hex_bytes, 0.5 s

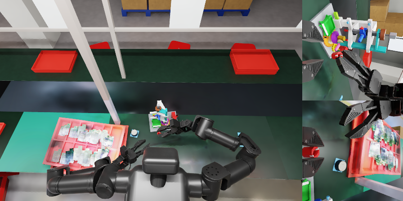R 35 1144 444, -76 65 -1, -5 -5 100, 24. L -58 1153 372, 69 28 67, 72 -17 -67, 37. Camera 1319, -2 85 53, 100 2 0

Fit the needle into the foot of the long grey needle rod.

8207D37A27BF94E8B6FFF7D38D29BC74C8B0809A51
